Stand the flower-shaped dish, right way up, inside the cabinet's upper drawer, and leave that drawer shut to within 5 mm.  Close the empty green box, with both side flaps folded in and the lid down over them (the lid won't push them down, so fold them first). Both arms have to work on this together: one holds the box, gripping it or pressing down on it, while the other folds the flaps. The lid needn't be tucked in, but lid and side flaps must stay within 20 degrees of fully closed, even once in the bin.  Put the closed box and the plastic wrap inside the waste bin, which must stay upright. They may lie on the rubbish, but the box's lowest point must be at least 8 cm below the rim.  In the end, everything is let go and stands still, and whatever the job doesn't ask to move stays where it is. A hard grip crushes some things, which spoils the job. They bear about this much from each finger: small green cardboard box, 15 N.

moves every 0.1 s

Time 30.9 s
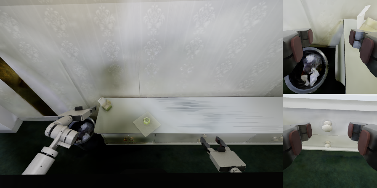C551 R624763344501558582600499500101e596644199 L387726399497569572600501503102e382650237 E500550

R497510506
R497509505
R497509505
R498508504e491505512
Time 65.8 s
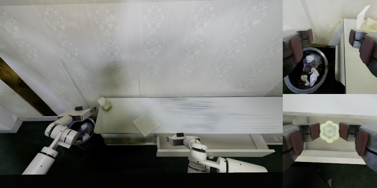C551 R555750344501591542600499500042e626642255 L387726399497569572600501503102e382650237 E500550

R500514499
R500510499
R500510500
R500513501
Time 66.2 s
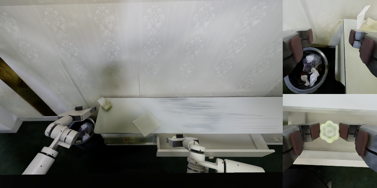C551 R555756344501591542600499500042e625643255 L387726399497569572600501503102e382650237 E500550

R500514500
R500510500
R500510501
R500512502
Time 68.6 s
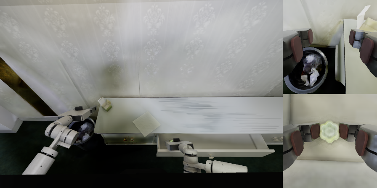C551 R556781346501591542600499500042e615645257 L387726399497569572600501503102e382650237 E500550

hold
R499500500500500500540
R500500500500500500540
R500500500500500500534
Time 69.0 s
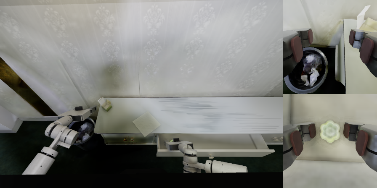C551 R555781347501591542600499500082e615645257 L387726399497569572600501503102e382650237 E500550

R500500500500500500524
R499500500500500500511
hold
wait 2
R500494498
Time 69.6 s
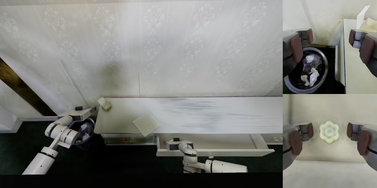C551 R556781347502591542600498500097e615645257 L387726399497569572600501503102e382650237 E500550

R500489496
R500487496
R500490497
R500491497
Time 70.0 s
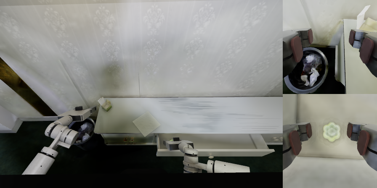C551 R554776346501590543600499501101e617644256 L387726399497569572600501503102e382650237 E500550

R500488496
R500487496
R500491497
R500491497
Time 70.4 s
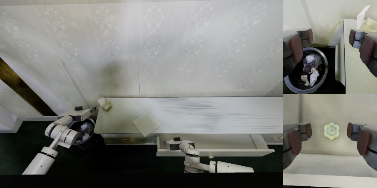C551 R554771345501590543600499501101e620644255 L387726399497569572600501503102e382650237 E500550

R500488496
R500487496
R500491496
R500490497
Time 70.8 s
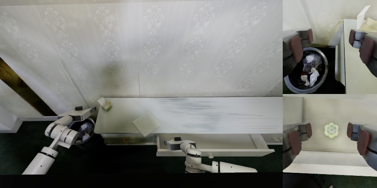C551 R554767343501591543600499501101e621644254 L387726399497569572600501503102e382650237 E500550

R501488496
R500487496
R500491497
R500491497
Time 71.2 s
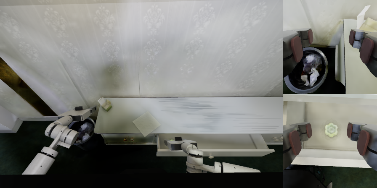C551 R554761342501590543600499501101e623643253 L387726399497569572600501503102e382650237 E500550

R501488496
R501487496
R501491497
R501491497
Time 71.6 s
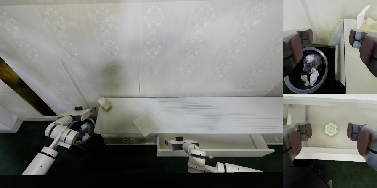C551 R555756340501590543600499501101e625643252 L387726399497569572600501503102e382650237 E500550

R501488496
R501487495
R500490497
R500491497
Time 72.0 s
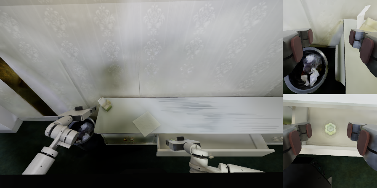C551 R555752338501591542600499501101e626643251 L387726399497569572600501503102e382650237 E500550

R501488496
R501487496
R501491497
R500496498
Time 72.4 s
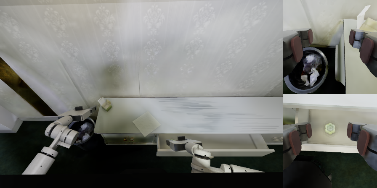C551 R555747337501591542600499501101e627643250 L387726399497569572600501503102e382650237 E500550

hold
hold
hold
R501500494
R502500488
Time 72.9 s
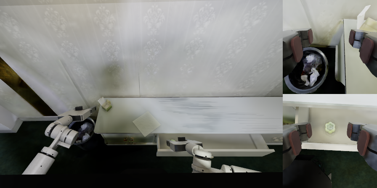C551 R555747335501591542600499501101e628643249 L387726399497569572600501503102e382650237 E500550

R501501486
R501501486
R501501485
R502501485
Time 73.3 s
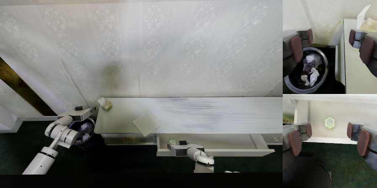C551 R556747329501591542600499500101e629643245 L387726399497569572600501503102e382650237 E500550

R501501485
R501500487e500502484
R501500487e499502482
R501502484
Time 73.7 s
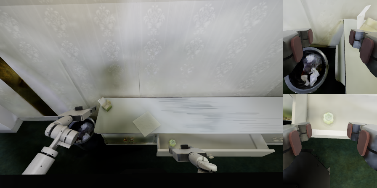C551 R558748324501591542600498501101e630643240 L387726399497569572600501503102e382650237 E500550

R501501485
R502501485
R501501485
R501501485
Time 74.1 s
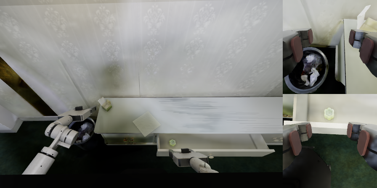C551 R557747318501591542600499501101e631643235 L387726399497569572600501503102e382650237 E500550

R501500485e500500482
R501500487e499500481
R501506488
R502511491501500500500
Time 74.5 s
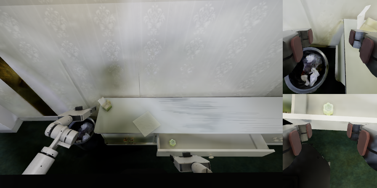C551 R558748313501590543600499500101e632642229 L387726399497569572600501503102e382650237 E500550

R502512491502500500500
R502512490502500500500
R502512491
R502512491501500500500
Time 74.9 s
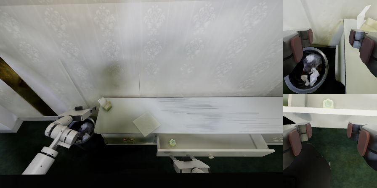C551 R558753310501589545600499500101e632642225 L387726399497569572600501503102e382650237 E500550

R502510493e499499487
R502511496502500500500e498499489
R501513499
R502515500502500500500
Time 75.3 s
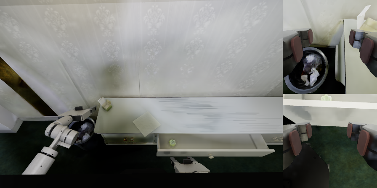C551 R560758309501588548600499500101e632641222 L387726399497569572600501503102e382650237 E500550

R501514501
R502514500502500499500
R501513501503500500500
R501514500
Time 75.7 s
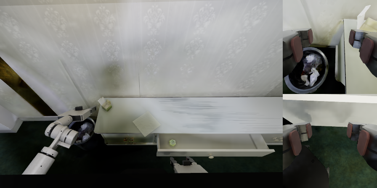C551 R561764309501586551600499500101e631642222 L387726399497569572600501503102e382650237 E500550

R502513500502500500500
R501512501
R501514501502500500500
R501514501
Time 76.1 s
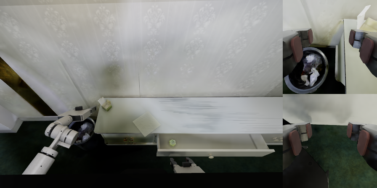C551 R561770309501585553600499499101e630642222 L387726399497569572600501503102e382650237 E500550

R501514500502500499500
R501513502503500500500
R502515501
R502514501502500499500
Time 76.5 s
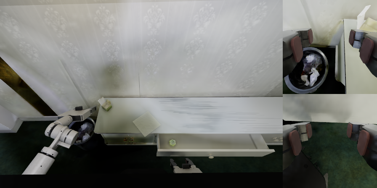C551 R562776309502583556600499499101e628643223 L387726399497569572600501503102e382650237 E500550

R500509501
R499505506
R500504512
R500502512
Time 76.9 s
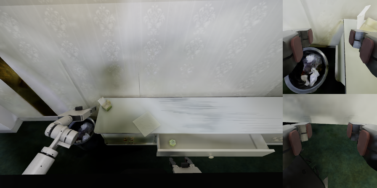C551 R562779312502582557600498500101e626644224 L387726399497569572600501503102e382650237 E500550

R500501508
R500500505
R500500504
R500500505
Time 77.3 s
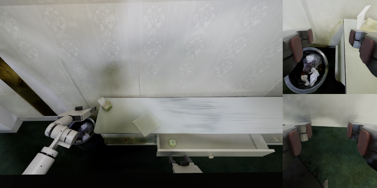C551 R562779315502582557600498500101e626644226 L387726399497569572600501503102e382650237 E500550

R500500509
R500499513
R500499513
R500500513
